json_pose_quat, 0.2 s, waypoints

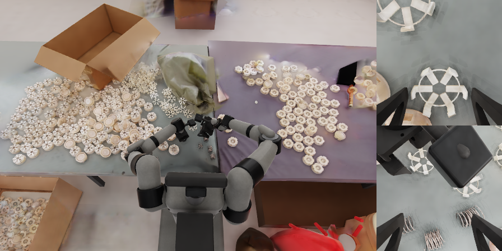R 477 -41 100, 15 56 -82, 97 -25 0, 77. L 474 77 21, 8 -16 -98, -87 -50 1, 71. Camera -188 19 1233, 52 1 -85, 3 -100 0
{"right": {"position": [0.477, -0.041, 0.100], "rotation": [0.184, -0.755, -0.582, -0.238], "gripper": 0.077}, "left": {"position": [0.474, 0.077, 0.021], "rotation": [0.048, 0.862, -0.500, 0.075], "gripper": 0.071}}

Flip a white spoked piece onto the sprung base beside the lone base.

{"right": {"position": [0.479, -0.037, 0.106], "rotation": [0.223, -0.760, -0.562, -0.239]}, "left": {"position": [0.475, 0.076, 0.017], "rotation": [0.048, 0.862, -0.499, 0.078]}}
